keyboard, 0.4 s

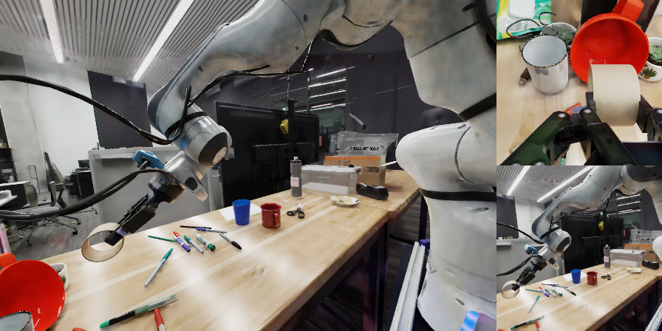R -297 169 321, -67 62 -41, -53 -1 85, 41. Camera 329, 0 10 99, 100 5 0

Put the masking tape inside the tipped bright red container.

> f1 x40
